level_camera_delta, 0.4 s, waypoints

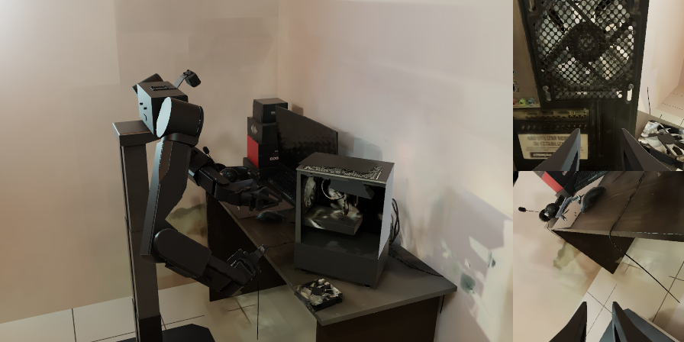R -31 884 1535, 13 25 96, 68 68 -27, 19. L 75 736 1695, 89 -4 -44, -44 2 -90, 29. Camera 967, 0 34 94, 100 0 0

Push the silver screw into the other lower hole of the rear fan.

R500500500500500500501 L492503501498500502501
